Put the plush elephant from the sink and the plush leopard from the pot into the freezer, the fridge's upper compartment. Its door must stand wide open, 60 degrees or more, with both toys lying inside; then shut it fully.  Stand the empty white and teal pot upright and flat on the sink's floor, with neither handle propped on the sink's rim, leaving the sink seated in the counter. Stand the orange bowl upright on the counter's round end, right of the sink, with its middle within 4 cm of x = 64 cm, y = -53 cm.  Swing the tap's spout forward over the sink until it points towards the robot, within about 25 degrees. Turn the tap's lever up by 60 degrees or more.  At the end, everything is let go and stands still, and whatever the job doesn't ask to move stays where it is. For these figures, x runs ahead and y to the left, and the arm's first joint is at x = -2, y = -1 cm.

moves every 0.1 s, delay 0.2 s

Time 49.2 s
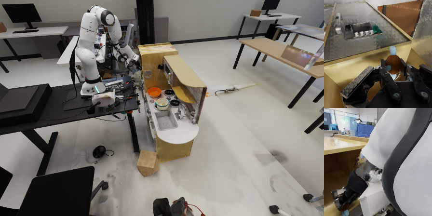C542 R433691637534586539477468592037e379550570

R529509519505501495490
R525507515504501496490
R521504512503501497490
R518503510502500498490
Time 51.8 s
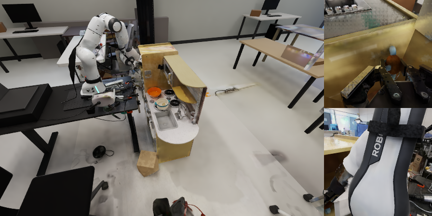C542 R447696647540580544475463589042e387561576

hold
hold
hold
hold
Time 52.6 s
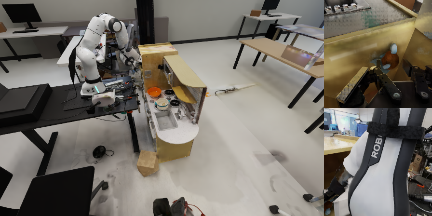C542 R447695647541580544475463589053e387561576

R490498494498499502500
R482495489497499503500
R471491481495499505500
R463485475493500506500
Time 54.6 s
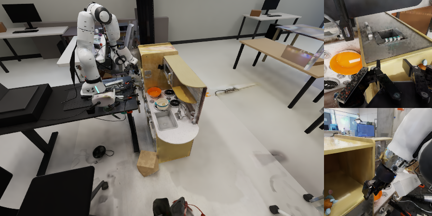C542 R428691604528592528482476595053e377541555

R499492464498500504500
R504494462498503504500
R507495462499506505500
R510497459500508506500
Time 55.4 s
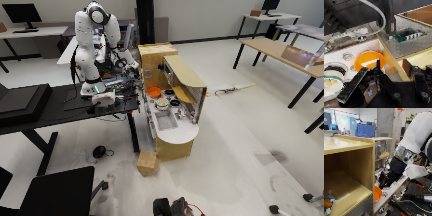C542 R433692582525593526496475597053e379539540

R526502470502515507500
R531505470502518508500
R527505479502514506500
R530508478502515507500
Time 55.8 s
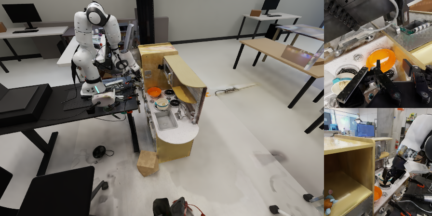C542 R439693572524594524514473595053e381540533

R532510478502517508500
R526508483501513507500
R531509480501516507500
R533511477500519507500
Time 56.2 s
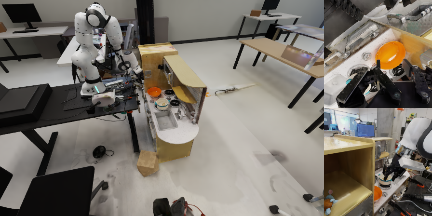C542 R446695565522595522531472591053e384542529

R537513473499523508500
R541515470499524508500
R542516471498525507500
R542517472497525506500
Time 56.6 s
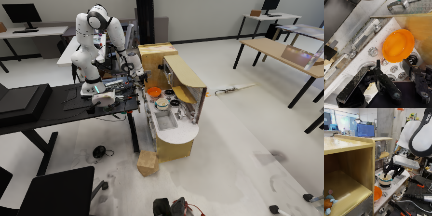C542 R455698556521596517553474581053e388544528

R541518473496525505500
R540518474496526505500
R540518473496526504500
R540519472496526503500
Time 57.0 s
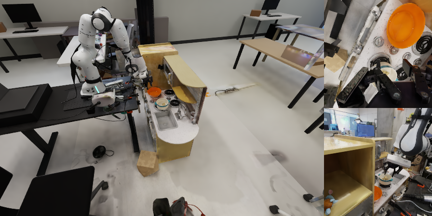C542 R465702547521597509573478564053e393548532

R540520471496526502496
R540520471496526502500
R540520471497526501500
R538519473497524501500
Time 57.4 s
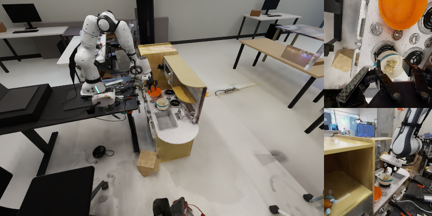C542 R474706540522597501587480546049e397553538

R531516479498518501500
R526514483498515501500
R522512485498514501500
R520510487498512502500
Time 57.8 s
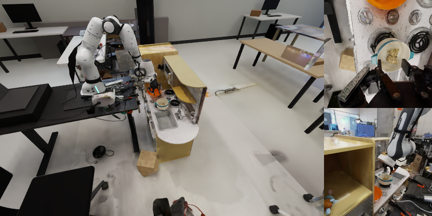C542 R483711532523597494595479525049e402560543

R516508491499509502500
R514507493499507502500
R512506493499506502500
R511505492499506502500
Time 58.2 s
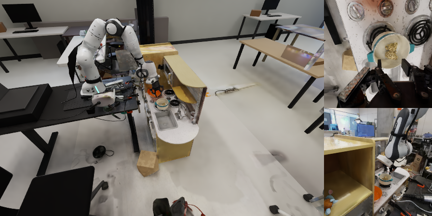C542 R486712530523597491596478516049e404563545

R511505493499506502500
R511505493499506502500
R511506494499506502500
R509505496499504502500
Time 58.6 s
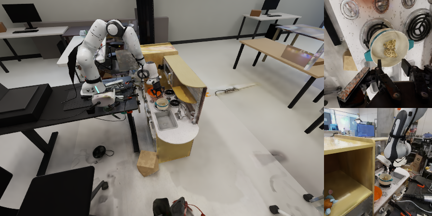C542 R489713527523597489597478510049e405565546

R506504497499503502500
R504503499
R503502499e502502499
R503501499e502502498
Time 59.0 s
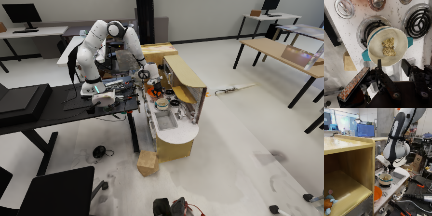C542 R490714526524596488597477507049e406566547

R503501499
R503501498
R503501498
R501501498
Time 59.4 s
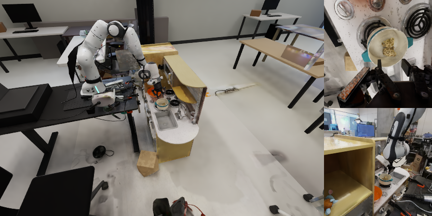C542 R490714527522597488597478506049e406566547

hold
hold
hold
hold
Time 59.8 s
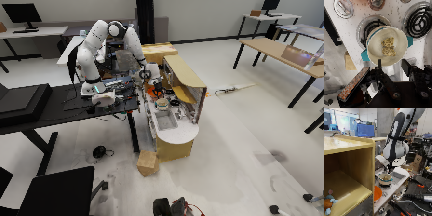C542 R491714526521597487598479507049e406567547

hold
hold
hold
R500499502
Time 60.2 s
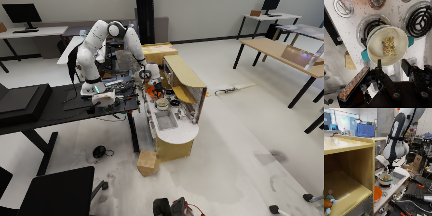C542 R491715526521597487598479507049e407567546

R500499502
R504509503500493502500
R508519503500488504500
R513533501500482505500
R516541498499480506500
R515538497499483505500
R513537496499488503500
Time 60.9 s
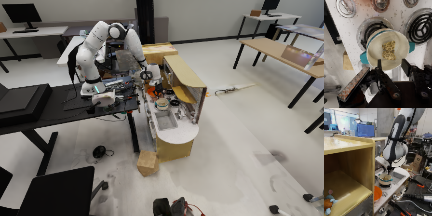C542 R493721527518598490597484521049e410572543

R511534498499492502500
R509530500499494501500
R508526500499495501500
R506519500499496500500
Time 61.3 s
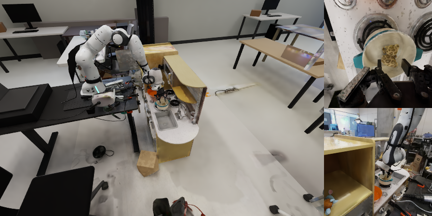C542 R495729526517598491595486526049e414579540

R505516499500497500500
R505514499500497500500
R504513498
R504514498500497500500
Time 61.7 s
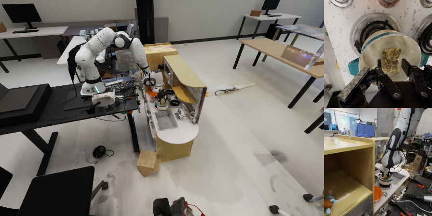C542 R496734526517598491595486527049e416583540

R503514499500497500500
R503514499500497500500
R502511500499497500500
R502509500499497500500
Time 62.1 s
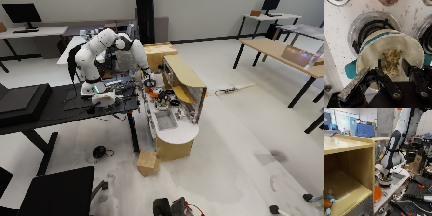C542 R497737526517598491595486527049e417586539

R502506500499497500500
R501504500499497500500
R500503500499497500500
R500503500499497500500
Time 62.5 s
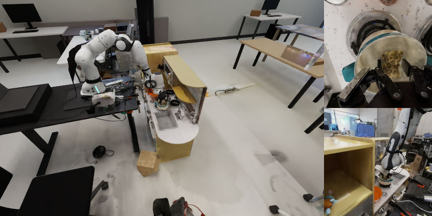C542 R498738526517598491595486527049e417587539

R500503500
R500503500
hold
hold
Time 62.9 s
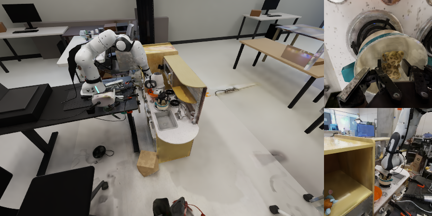C542 R497739526516598491595487529049e417588539

hold
hold
hold
hold
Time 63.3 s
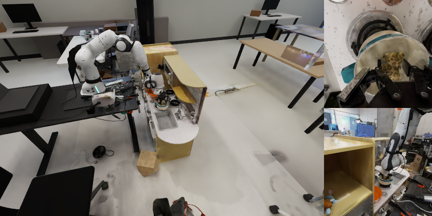C542 R497739526516598491594487530049e417588540

hold
hold
hold
hold
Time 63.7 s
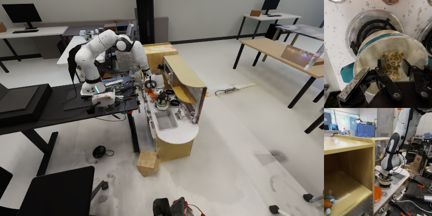C542 R498739526517598490595487530049e417588540

R499500500500500500460
R499500500500500500460
R499499500500500500460
R499500500500500500463
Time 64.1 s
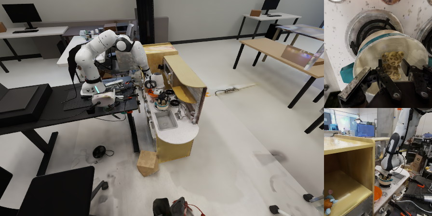C542 R498739526517598490595486530036e417589540

R499500500500500500464
R499499500500500500465
R499499500500500500465
hold
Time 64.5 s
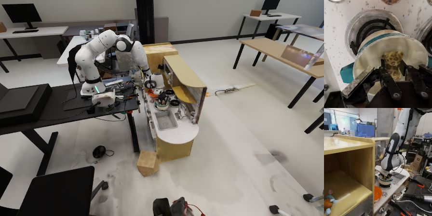C542 R498739526517598490595486530035e417587540

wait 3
R497489501
R495478502
R490457505
R485439508501499501490
R472429518502493500490
R459427527502486501490
R461446523502488502490
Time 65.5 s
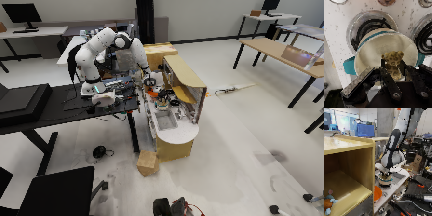C542 R497726528520598491593484533035e413577541

R458459525502486501490
R459468526503484500490
R460474526503483499490
R460473527503481499490
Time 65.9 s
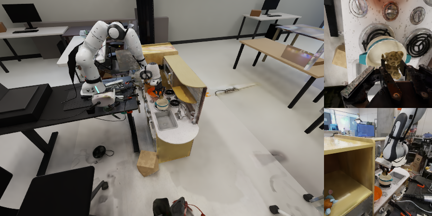C542 R487715536521598495588484545035e406564541

R461470527503480498490
R464469525503481497490
R464467525503481496490
R463467525502480496490
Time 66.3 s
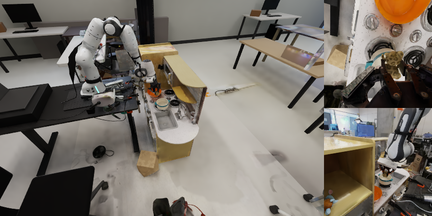C542 R477710544523597502577481560035e400557539

R465469524501481496490
R465469525500481495490
R464469526499481495490
R466471525498482495490
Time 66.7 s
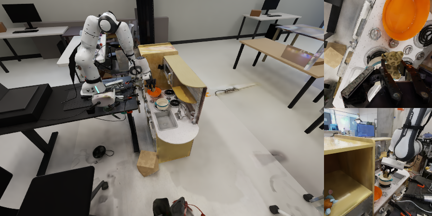C542 R468704551526596507566477572035e395551539

R464471526497481496490
R464471527496481496490
R464471526496481496490
R463471526496481497490
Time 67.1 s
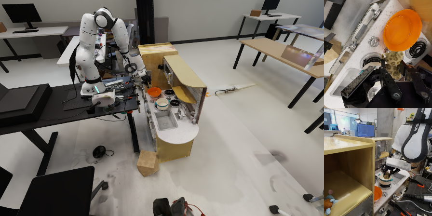C542 R458699559529595509550477583035e388546542

R462471527496481498490
R462471527497481499490
R473476519498487499490
R473478518498487500490
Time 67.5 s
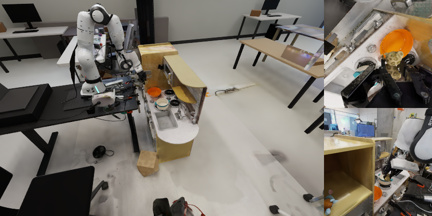C542 R447694567529595511533479592035e380541546

R471479518497485501490
R467478522497483502490
R464478527497481502490
R463478529497480502490
